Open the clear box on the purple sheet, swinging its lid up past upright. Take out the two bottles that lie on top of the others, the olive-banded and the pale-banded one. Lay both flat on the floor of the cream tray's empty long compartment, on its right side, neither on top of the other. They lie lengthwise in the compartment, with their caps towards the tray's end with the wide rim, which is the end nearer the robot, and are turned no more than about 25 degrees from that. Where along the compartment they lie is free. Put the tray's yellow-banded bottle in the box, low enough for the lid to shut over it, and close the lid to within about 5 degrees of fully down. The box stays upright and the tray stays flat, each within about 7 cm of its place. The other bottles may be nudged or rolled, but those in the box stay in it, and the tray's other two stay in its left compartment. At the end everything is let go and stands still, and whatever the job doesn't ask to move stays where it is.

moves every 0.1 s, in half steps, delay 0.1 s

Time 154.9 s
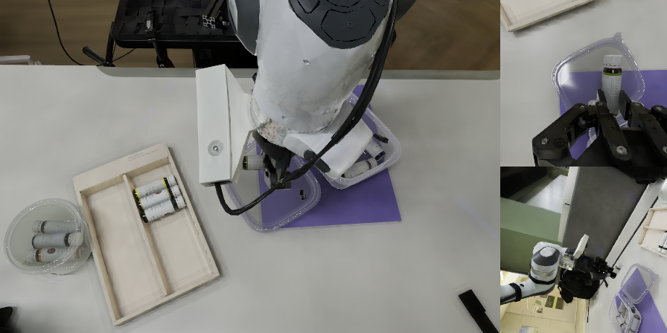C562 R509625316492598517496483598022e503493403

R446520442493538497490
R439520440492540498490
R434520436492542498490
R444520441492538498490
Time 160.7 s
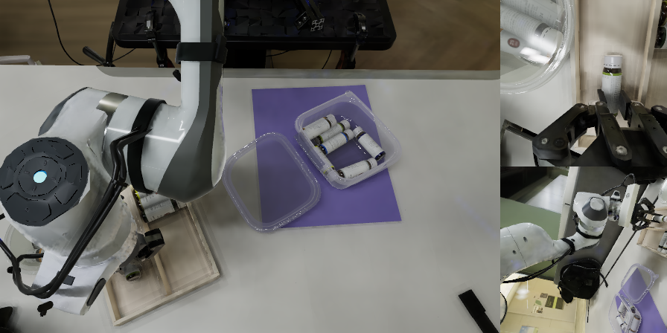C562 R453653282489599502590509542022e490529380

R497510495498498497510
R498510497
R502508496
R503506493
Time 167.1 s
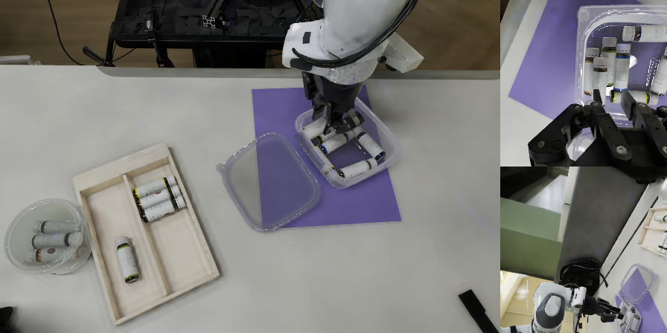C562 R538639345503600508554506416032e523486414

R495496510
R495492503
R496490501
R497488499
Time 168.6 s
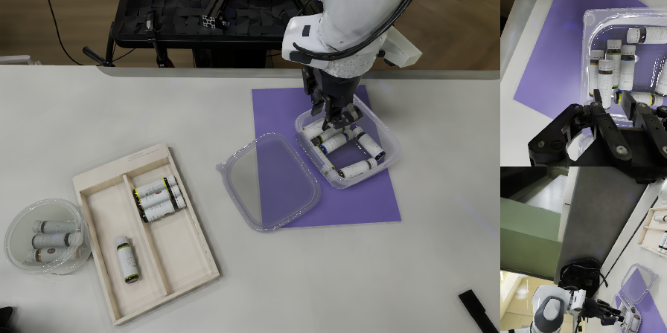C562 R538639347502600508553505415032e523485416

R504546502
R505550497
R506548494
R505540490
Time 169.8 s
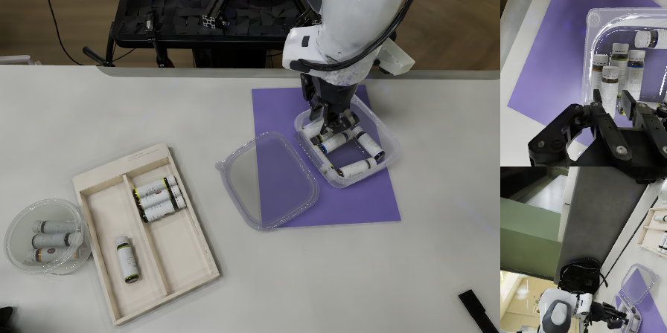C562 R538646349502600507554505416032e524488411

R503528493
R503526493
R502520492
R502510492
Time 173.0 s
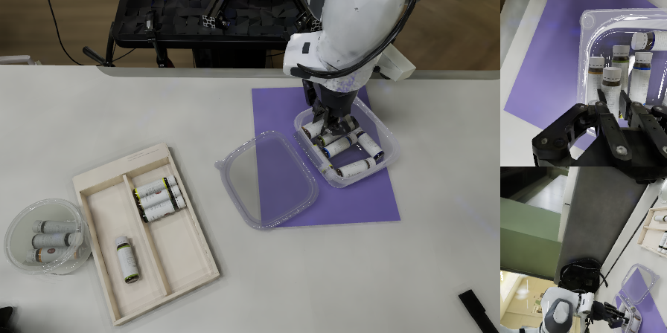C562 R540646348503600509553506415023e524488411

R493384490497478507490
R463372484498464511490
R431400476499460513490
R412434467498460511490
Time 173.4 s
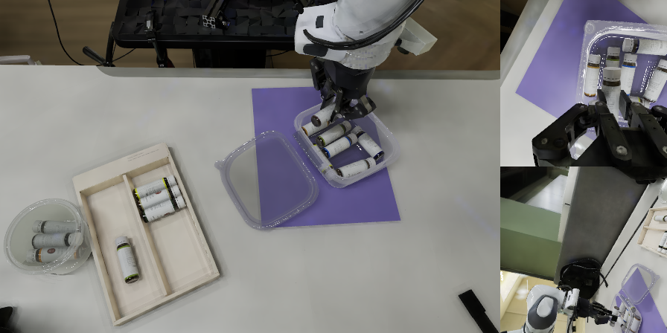C562 R540632347500600510561508421023e522483420

R401466462498460511490
R420490469499470510490
R420500466501470509490
R420502462501468509490
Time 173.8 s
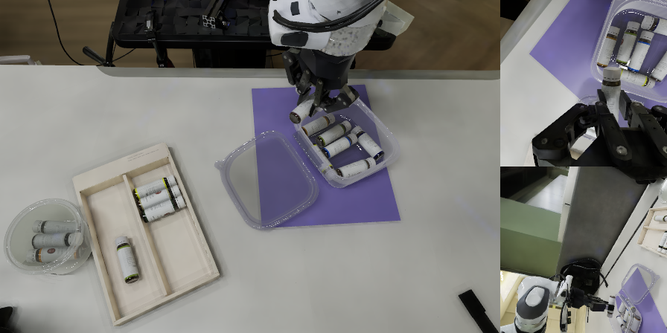C562 R528625344496600508573509432023e518480425

R410504454500462512490
R425508458500470512490
R421510456500470512490
R417514454500468512490
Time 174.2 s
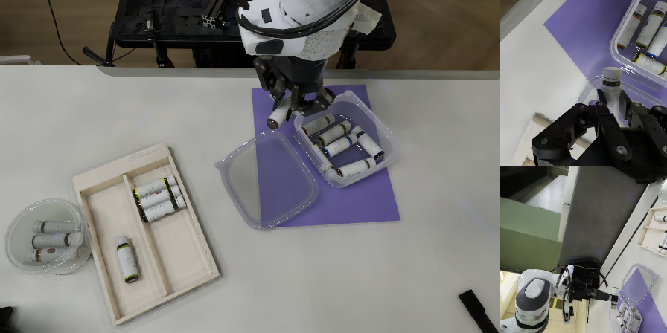C562 R517625341492599507581511443023e516481424

R407514449500464512490
R423512452499470510490
R419514450499470510490
R417514447499466510490
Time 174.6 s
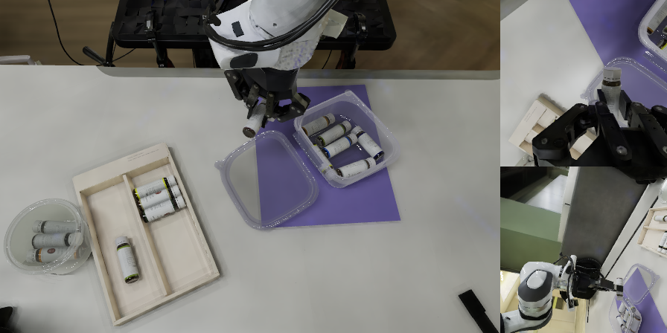C562 R507625338488599507587514454023e515481421

R407514442498462511490
R423514448498470511490
R418514448498470511490
R416516448498466511490
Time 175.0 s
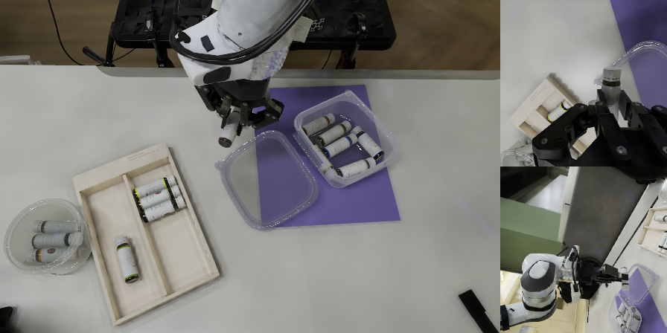C562 R495625333483598506593518468023e513483418

R407514442498462511490
R421514449497470509490
R418514448498470511490
R414514446498466511490
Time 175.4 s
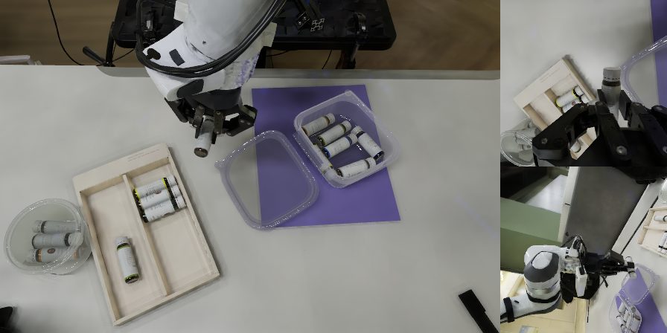C562 R484626329480598504596520481023e510485414

R405514443498462511490
R421514449498468511490
R417514449498468511490
R413516447498466511490
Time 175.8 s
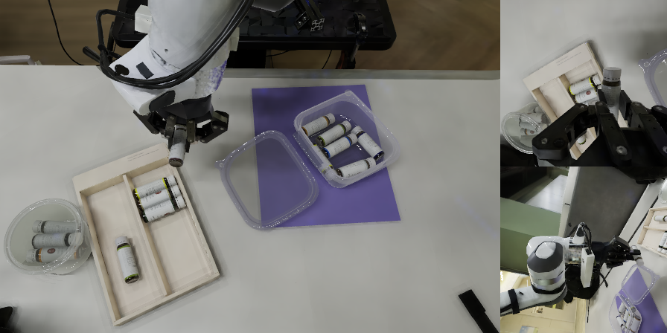C562 R473627325477597501597523495023e507487411

R405514443498462511490
R419514450498468511490
R417522449498468511490
R416528448499466513490
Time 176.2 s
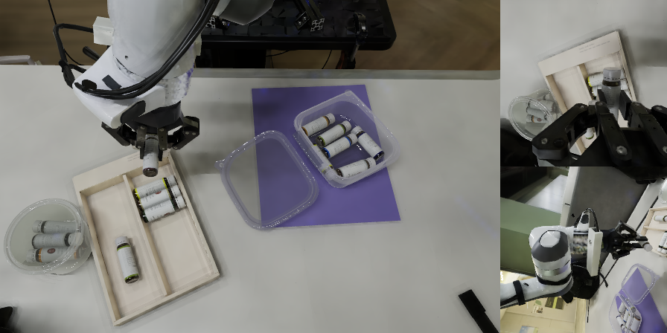C562 R462627321474597497596526508023e504489408

R409534445499462513490
R425532451498468511490
R434546455498468511490
R449554459499470510490
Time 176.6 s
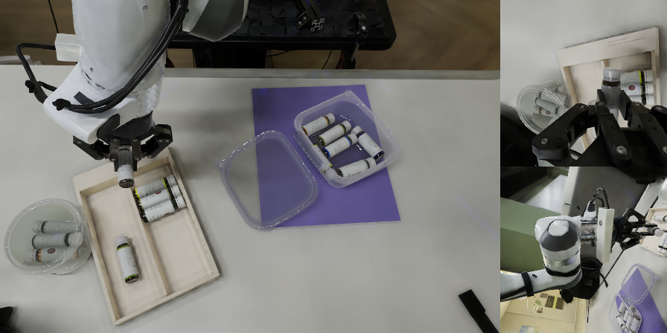C562 R452630317472596494594529520023e501492404

R458558461499470510490
R463556462498472508490
R467548464498474508490
R472536468497480507490
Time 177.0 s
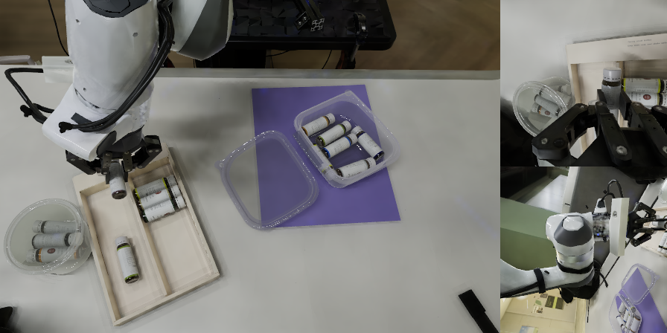C562 R446637314470595491589531532023e498497399

R477530472497484507490
R481526474496488505490
R484524475496490505490
R482526476498492504490
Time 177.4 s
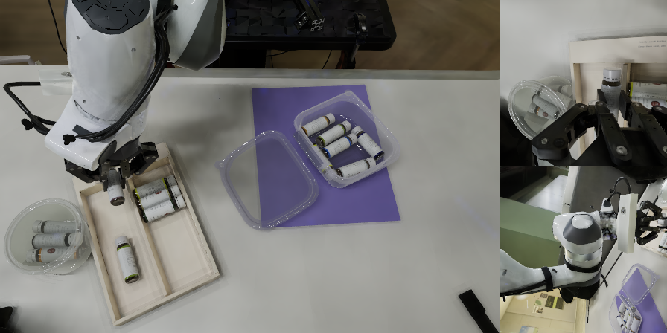C562 R444641313470595490588532536023e496500396

R482526476498492504490
R482528476498492504490
R485524477498492504490
R487520477496492505490
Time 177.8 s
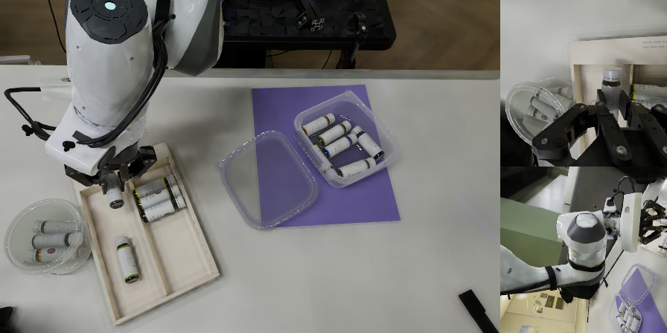C562 R443643313469595490588532536023e495502395

R489514479496492505490
R490510480495492503490
R490508480498492504490
R488508482498492504490
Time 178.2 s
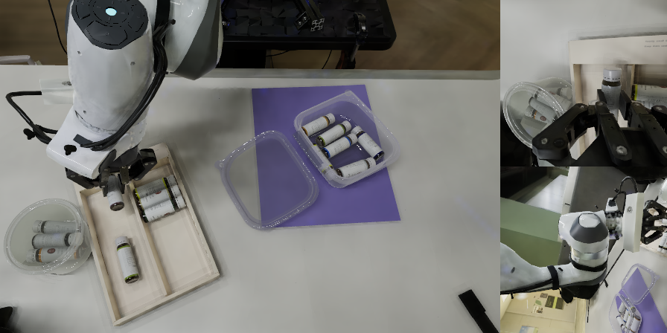C562 R443644312469595489588532536023e495503394

R490508485498494504490
R492508488
R496506493
hold
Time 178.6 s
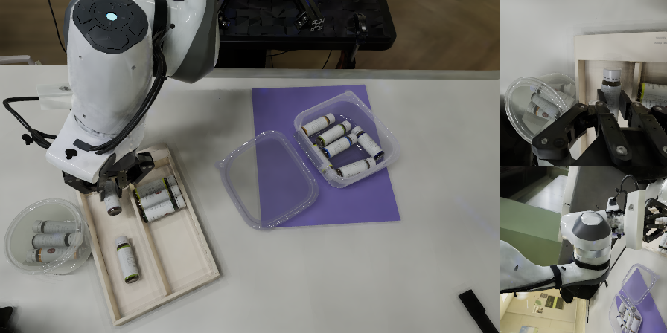C562 R442645310468594488586534538023e495504393

hold
R501496502
R502496503
R502496503
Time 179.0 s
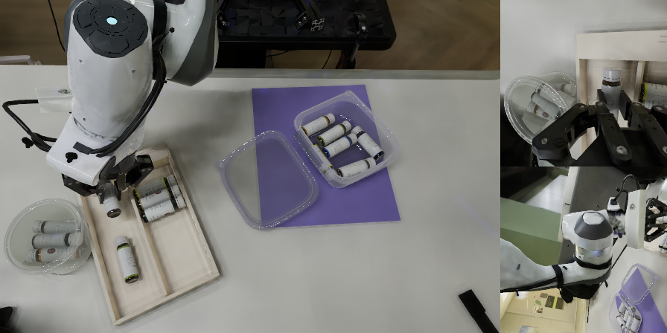C562 R441645310468594487586534539023e494505392

R502496503
R502496503
R502496503
R502496503
R502496503
R498508501496500498490
R493520500492498495490
R489532498488498493490
R486546500486498493490
R487554499490498492490
R491558497494498494490
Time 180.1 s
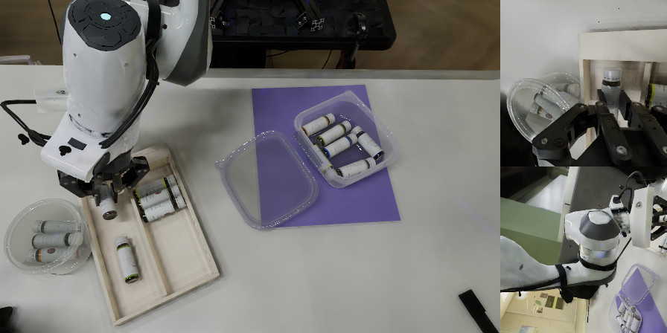C562 R440646309469594483586535537023e493506392

R497544495
R500528488
R500516488
R500512488
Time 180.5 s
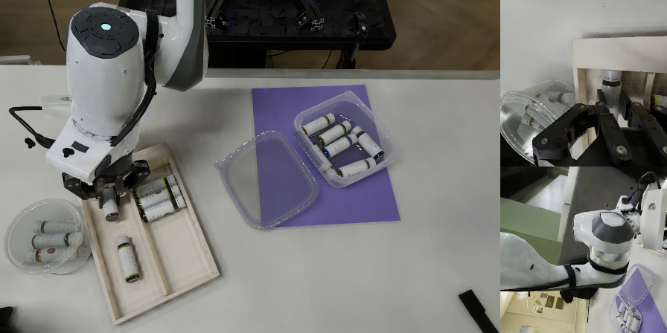C562 R439652310471594480587535536023e490510390

R500510488499498498514
R499510491499498498510
R499512491501498497510
R497510495
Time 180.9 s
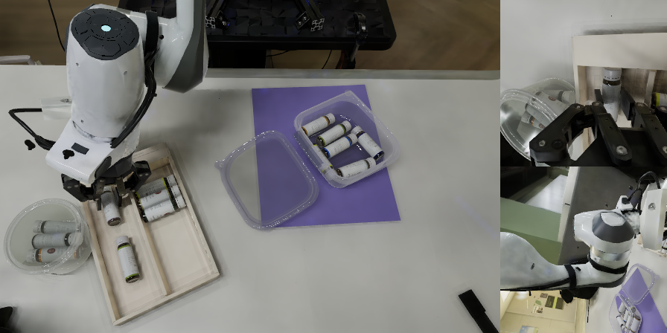C562 R439652309471594480587534536032e490510390

R496508498
R498506501
hold
hold
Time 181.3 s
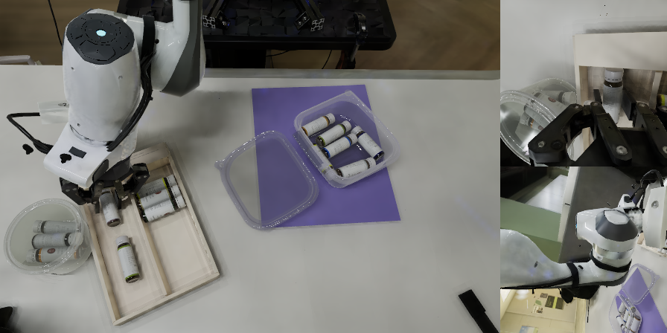C562 R438654308472594480587534537032e489511389

R504498502
R503498501
hold
R507478507
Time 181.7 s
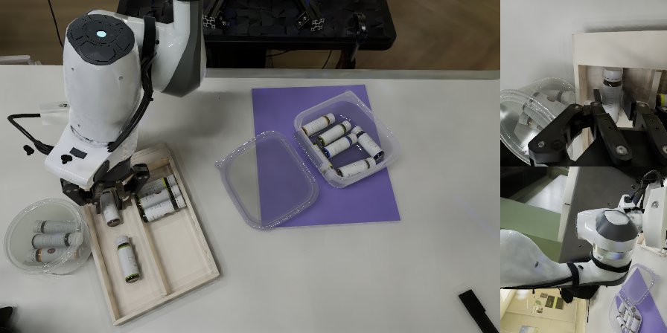C562 R438654308472594480587534537032e489511389

R513458513
R517444515501508497500
R520436520500514493500
R525436527497526485500
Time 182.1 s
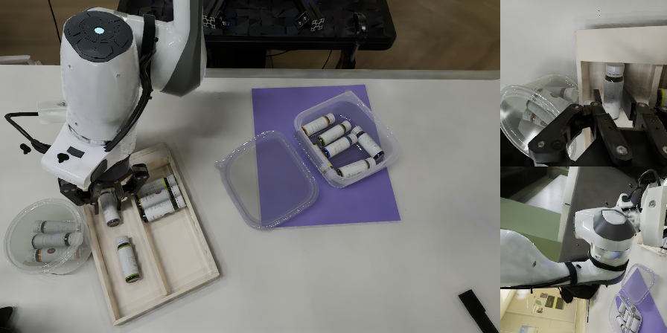C562 R438651307472594479587534535032e489510390

R526440533496536479500
R524446537495542474500
R521450539494546473500
R522456541493548471500
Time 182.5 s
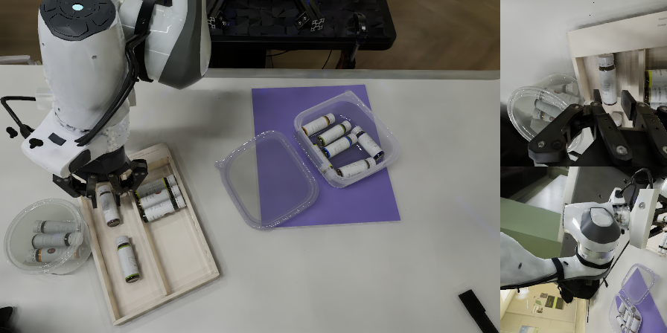C562 R441645307478596481594526521032e488505395

R524458544493548471500
R528464546494550473500
R529466548494550473500
R530470550494550473500
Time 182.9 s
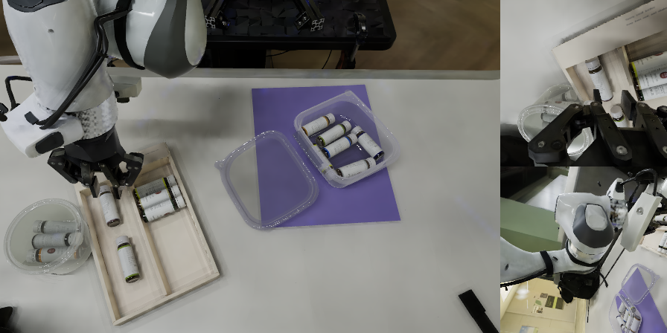C562 R442642310487597481599514501032e485502399

R531472551494550473500
R531476554494550473500
R529478555496550472500
R529480555494548473500
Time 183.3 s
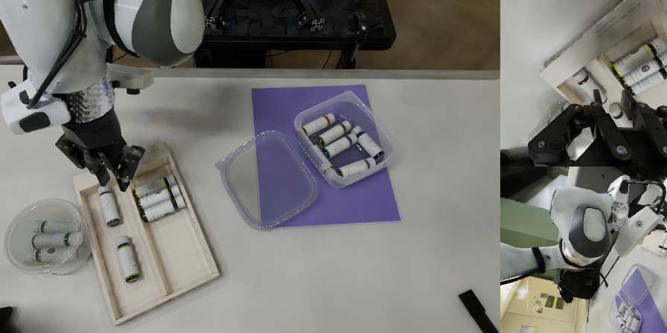C562 R446640314497598478597497474032e482499404

R528482553494548473500
R527486552495550474500
R526488550495550474500
R525494546494550476500
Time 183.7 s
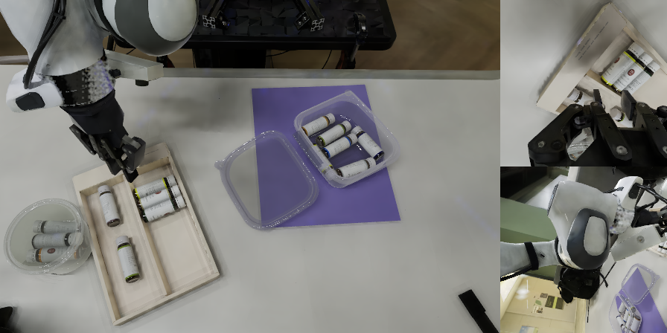C562 R449640319507597475587482454032e479497408

R525498541494550476500
R520504535495550477500
R519512528495550477500
R510510520497538485500
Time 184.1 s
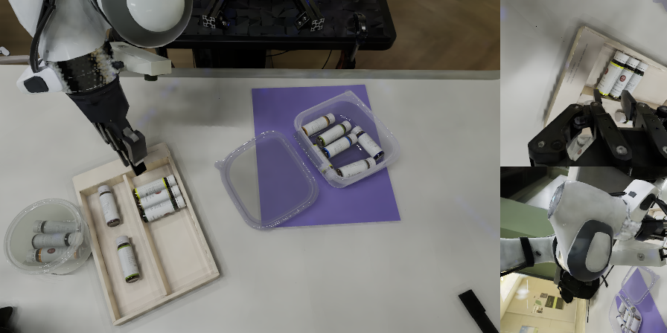C562 R453640322514594469570468436032e475496412

R510518512497534485500
R507520507497534488500
R507522503496534486500
R505520504498526489500
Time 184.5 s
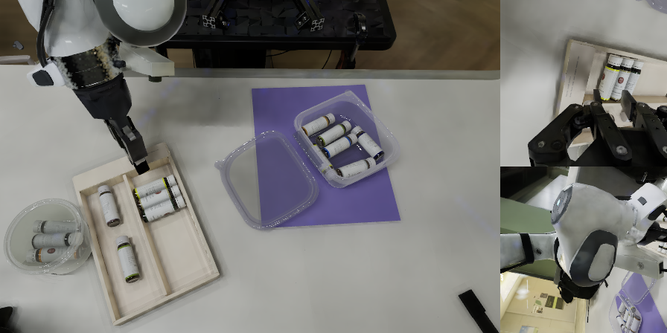C562 R454642323517592465557461427032e471497414

R503520505498526489500
R501518502497528488500
R502518496497532485500
R501516497497528488500
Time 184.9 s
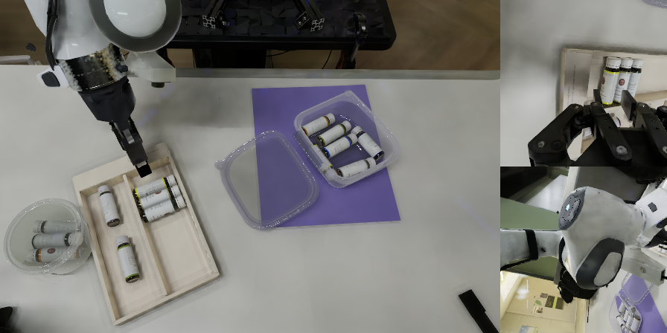C562 R455644323519590461546457422032e467500414

R499512498498520494500
R496508498501514497500
R496504498499510498500
R495500496500508500500
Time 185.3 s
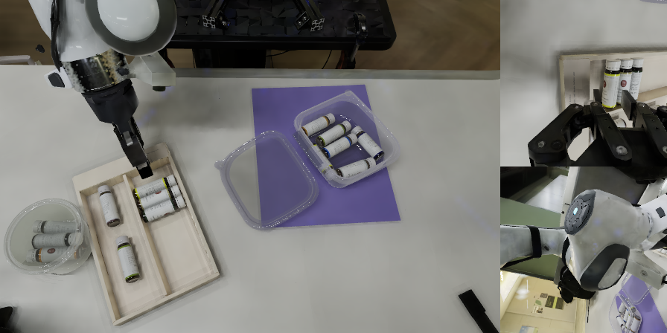C562 R456646323520589459539455420032e464502415

R495500496500508500500
hold
hold
hold
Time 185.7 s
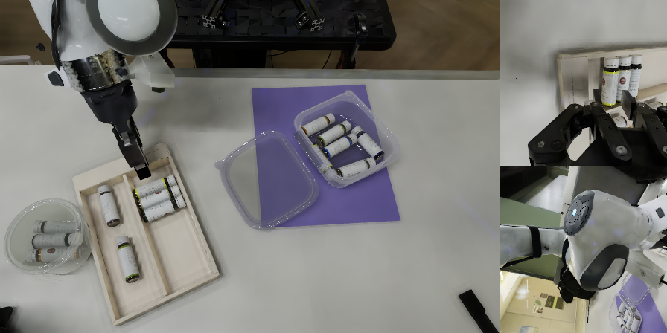C562 R455646323518589458536455418032e464502415

hold
hold
hold
hold
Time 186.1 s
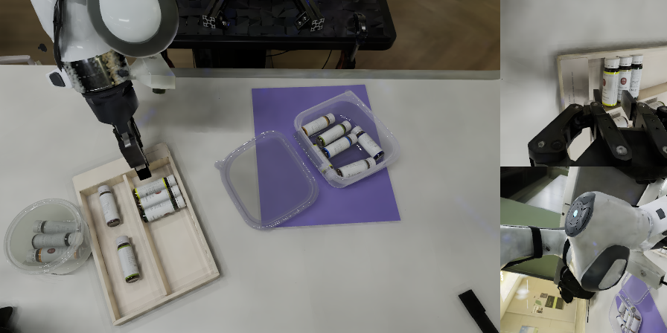C562 R455646322518589458535455418032e463503415

hold
R505510492497498499500
R507520486494498499500
R510528482493498497500
R510532482493496497500
R506532484492494498500
R503526486493494500500
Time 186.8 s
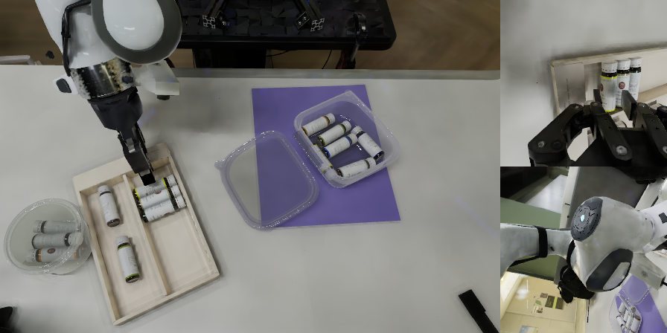C562 R457649320519588456533452419032e460506415

R501522487496494501500
R502520489496494501500
R502518489497494502500
R503516491498492504500
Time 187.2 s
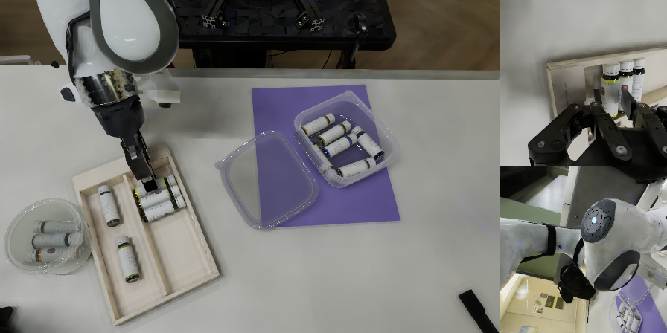C562 R458652319520587455532450419032e457510414

R503512493499492503500
R501508497499492503500
R502506499499492503500
R503506501499492503500
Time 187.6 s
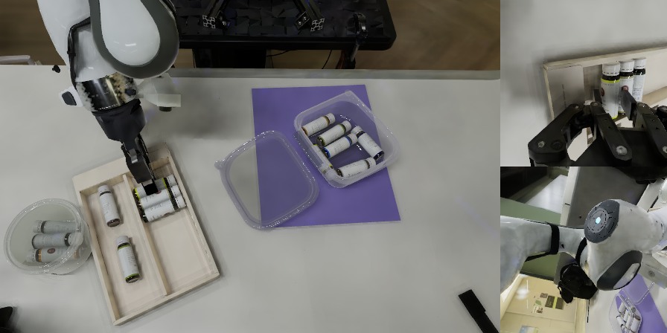C562 R458653318520586454532450420032e456512414

R503506501499492503500
R503506501499494503500
R501506502
R501504502
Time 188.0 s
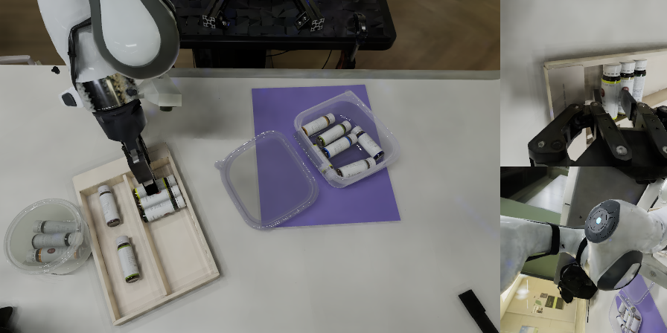C562 R458653318520586454535450421032e456512414

hold
hold
hold
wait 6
R500504500500500500468
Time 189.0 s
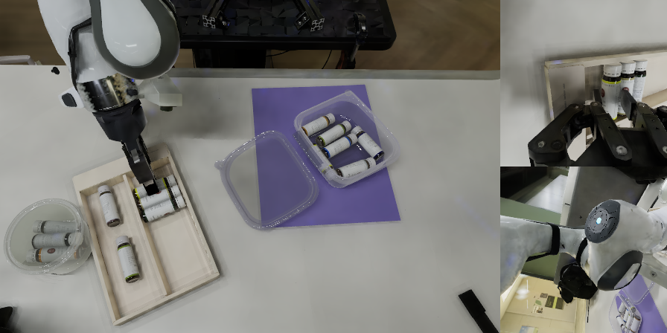C562 R458653318520586454536450421032e456512414

R500504500500500500468
R500504500500500500469
R499498503502502499479
R499498503502502499479
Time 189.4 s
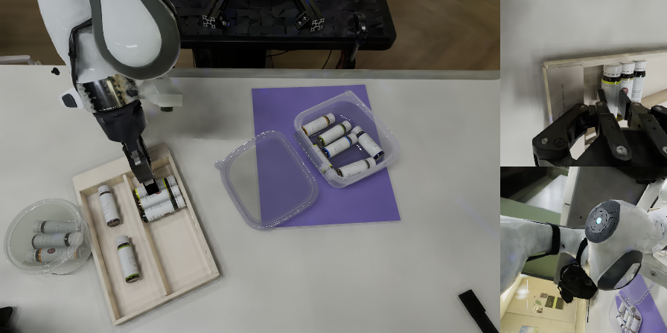C562 R458653317520586454536450421022e456512414

R500498500502500499479
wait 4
R499488510
R499480517
R499466520
R498450523
R498428525503500501490
R499406524506500501490
R508368526510498505490
R515340531516498506490
R519362533517500508490
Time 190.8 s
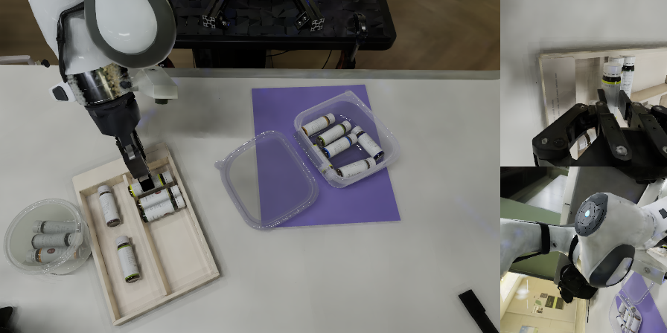C562 R457646317521587455538450422022e461506415

R545380540518500510490
R568406549517502508490
R585426557519500507490
R566444553515502505490
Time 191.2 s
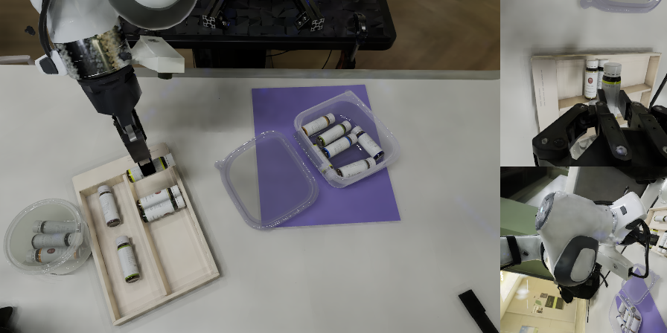C562 R463632318518590460541456420022e477493416

R568456553516502506490
R571464554514502507490
R584468555516502506490
R571468549513502506490
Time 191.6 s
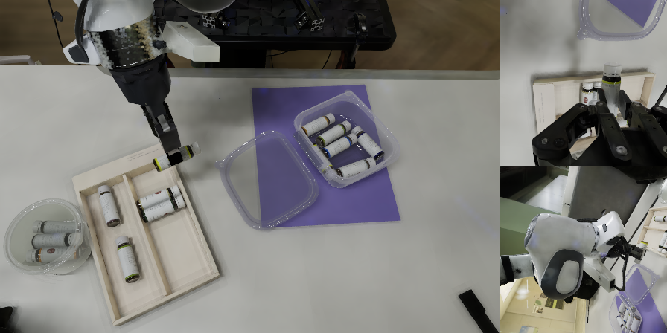C562 R474630321517592466544462418022e486488417

R572466551513504508490
R572464551513504508490
R578466554514504510490
R565466548511504510490
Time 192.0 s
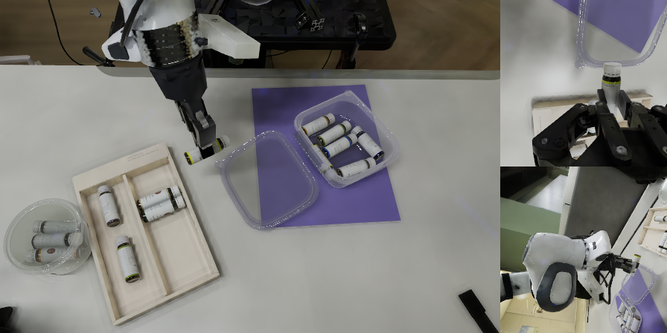C562 R487629325516595472546468417022e493485417

R566464550511504510490
R569464551511504510490
R574466552511504510490
R561466549510504508490
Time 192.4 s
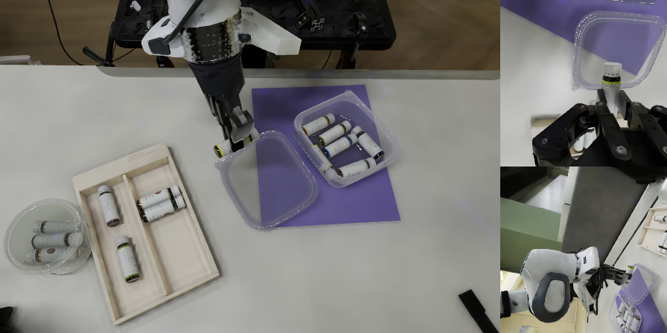C562 R499629328513596477548473417022e500483419

R562466550512504507490
R563466552513504508490
R571466554514504510490
R558466548511506510490
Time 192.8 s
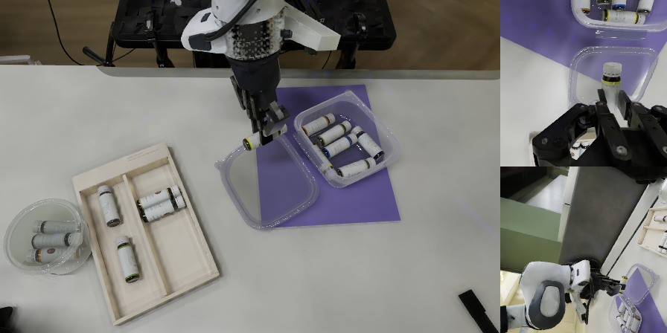C562 R511629331512598481550478416022e505482420

R559466550511506510490
R559466550512506511490
R564468551512504511490
R551468545509506511490
